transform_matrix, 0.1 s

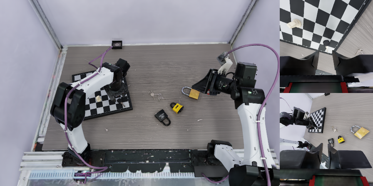R 246 -211 271, 62 64 -46, 31 -74 -60, 19. L 305 148 77, 20 15 -97, 56 -83 -1, 45. Camera -172 12 953, 49 2 -87, 0 -100 -3
right matrix: 0.724 0.309 0.617 0.246 -0.229 -0.736 0.637 -0.211 0.651 -0.602 -0.462 0.271; gripper: 0.019
left matrix: 0.802 0.564 0.198 0.305 0.543 -0.826 0.152 0.148 0.249 -0.015 -0.968 0.077; gripper: 0.045

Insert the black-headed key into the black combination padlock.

right matrix: 0.725 0.306 0.617 0.247 -0.227 -0.739 0.634 -0.212 0.651 -0.599 -0.466 0.269
left matrix: 0.785 0.588 0.194 0.311 0.567 -0.809 0.158 0.152 0.250 -0.014 -0.968 0.072; gripper: 0.044
